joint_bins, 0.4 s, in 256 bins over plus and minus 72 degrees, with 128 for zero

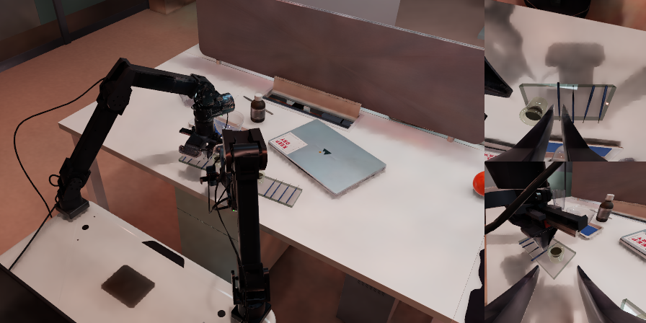R joints 39 118 42 60 -9 -3, 358 29 48, 63 72 -28, 75 -66 0, 58. L joints -26 125 102 -65 0 146, 376 109 37, -1 0 -100, -12 99 0, 14. Camera -508 -617 940, 65 43 -63, 56 -83 0

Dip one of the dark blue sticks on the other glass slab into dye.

128 128 128 128 128 128 169 128 128 128 127 129 128 40
